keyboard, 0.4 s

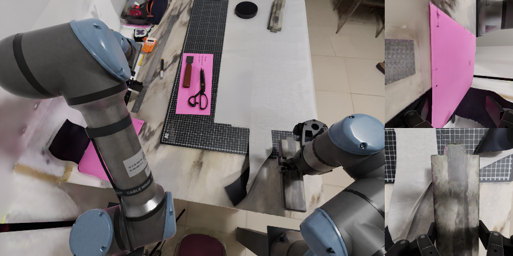R 277 648 136, 0 100 0, 99 0 -14, 65. L -385 717 389, -27 45 -85, -14 -89 -43, 87. Camera 742, -6 91 41, 100 6 0

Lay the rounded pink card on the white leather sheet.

R> x40 L> x40
